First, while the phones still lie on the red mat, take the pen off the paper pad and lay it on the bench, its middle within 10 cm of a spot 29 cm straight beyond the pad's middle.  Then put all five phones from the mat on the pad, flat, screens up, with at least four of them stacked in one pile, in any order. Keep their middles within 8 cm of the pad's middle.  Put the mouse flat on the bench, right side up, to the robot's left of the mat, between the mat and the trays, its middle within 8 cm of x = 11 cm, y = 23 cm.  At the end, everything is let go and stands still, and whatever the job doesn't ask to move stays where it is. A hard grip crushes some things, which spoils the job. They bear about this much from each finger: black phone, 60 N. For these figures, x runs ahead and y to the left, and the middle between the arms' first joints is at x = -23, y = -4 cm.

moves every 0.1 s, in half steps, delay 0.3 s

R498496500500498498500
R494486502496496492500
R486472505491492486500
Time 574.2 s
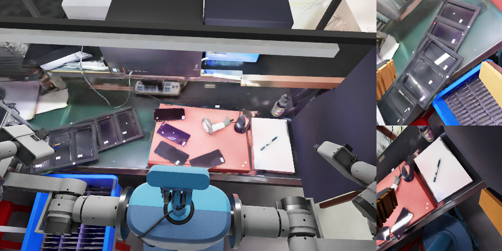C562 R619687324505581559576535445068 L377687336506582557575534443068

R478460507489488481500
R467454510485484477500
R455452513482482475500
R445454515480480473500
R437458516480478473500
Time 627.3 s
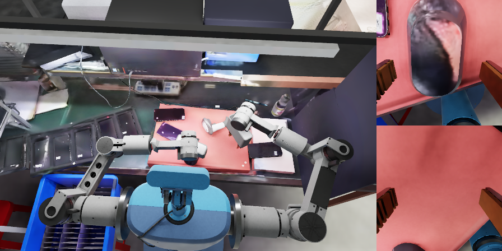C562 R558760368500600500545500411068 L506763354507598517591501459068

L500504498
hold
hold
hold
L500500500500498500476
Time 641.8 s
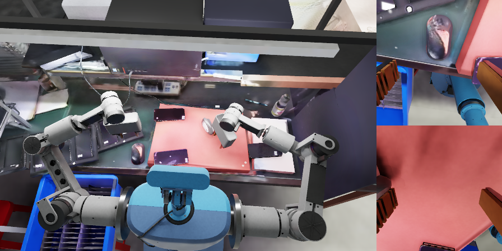C562 R527765370482598501536507407068 L432738364500600501599500514064

R282504431484516537500
R305494423484514533500
R337488427484512529500
R380488441487510521500
R432492462493506512500
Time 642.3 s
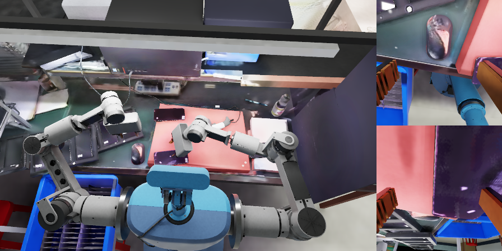C562 R469767356450586495518505402068 L432738364500600501599500514064

R473496484
R496500496
hold
hold
hold
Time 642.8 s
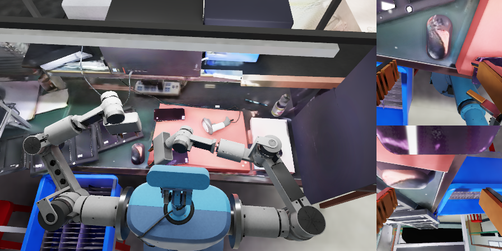C562 R453765347440580492513500401068 L432738364500600501599500514064

hold
R498512500500500500460
R498524500500500500460
R498520500500500500485
R498520500
R498524500
R500518498
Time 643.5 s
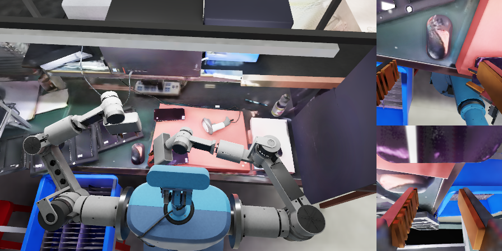C562 R453769347440580492513500401031 L432738364500600501599500514064

R500510498
R500508500
R512504501500498498500
R524502501500496496500
R530502502500494494500
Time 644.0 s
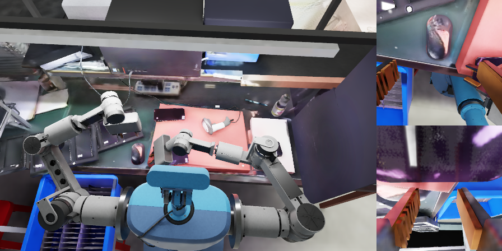C562 R452773347440580492513500401030 L432738364500600501599500514064

R528500502500494496500
R528500502502496496500
R530500504502496494500
R530502502502494494500
R528502502502494494500
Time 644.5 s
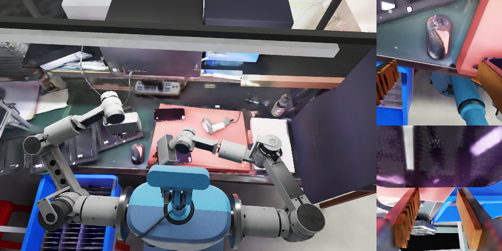C562 R459773347443582490517500401030 L432738364500600501599500514064

R528500504502494494500
R530500504502494496500
R530502504500494496500
R530502506500496494500
R530500504502496494500
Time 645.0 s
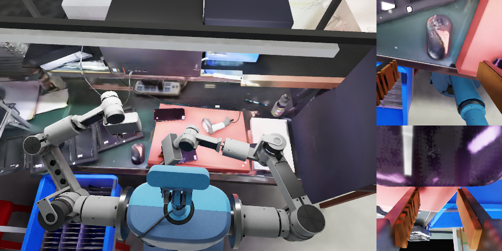C562 R466773348448585488522500403030 L432738364500600501599500514064

R530500506502494494500
R530502506502494494500
R528502504502496496500
R528502506502496496500
R529500508502496494500
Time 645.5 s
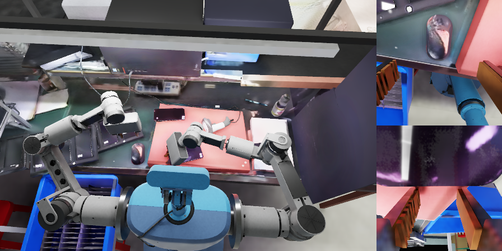C562 R474773349453587486527499404030 L432738364500600501599500514064

R531500508502496494500
R528500506502496496500
R528502506502496496500
R529502508502496494500
R531500508502496494500
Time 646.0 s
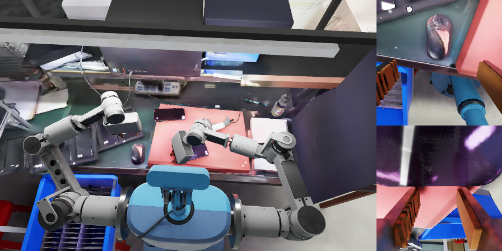C562 R481773351457589486531500405030 L432738364500600501599500514064

R528500506502496496500
R529502510502496496500
R529502510502496494500
R529500508502496494500
R529500508502498496500
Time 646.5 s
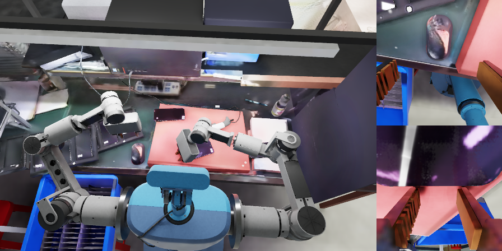C562 R488773352462591486535500406030 L432738364500600501599500514064

R529500510502498496500
R527502510502498496500
R527502510504498496500
R529500510504498494500
R529500510502498494500
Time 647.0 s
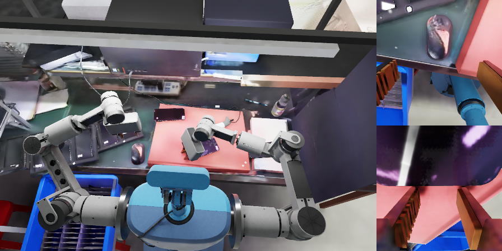C562 R496774355466593486537499407030 L432738364500600501599500514064

R527500510
R527502510502498496500
R527502510502498494500
R527500510502498496500
R527500512502500496500
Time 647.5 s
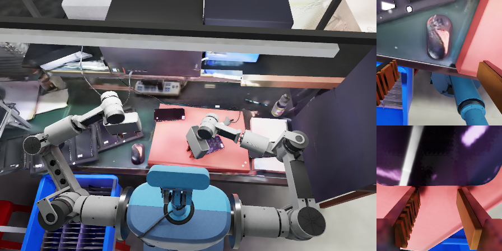C562 R503774357471595487538500408030 L432738364500600501599500514064

R529500512504500496500
R527500512504500496500
R527502512502500494500
R527502512502500494500
R527500512
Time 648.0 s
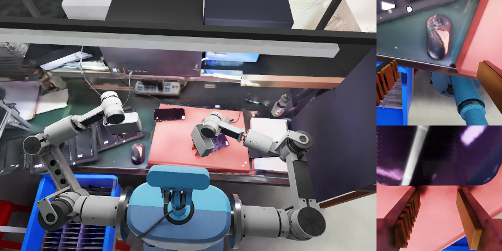C562 R510774360475596490539500408030 L432738364500600501599500514064

R527500512502502496500
R527500512502502494500
R527500512502502494500
R527500512
R527502512502502496500
